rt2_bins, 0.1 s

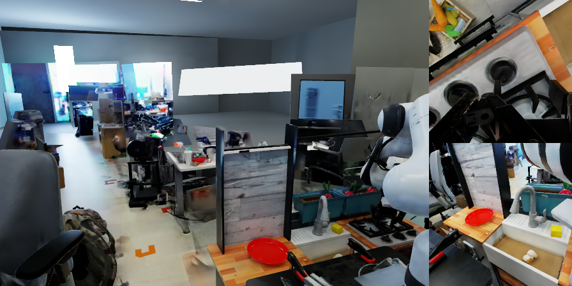R 517 -455 91, 8 -1 -100, 49 87 3, 58. Camera -349 609 747, 94 -27 -23, -27 -96 0

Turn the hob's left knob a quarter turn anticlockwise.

0 126 126 121 128 130 124 87
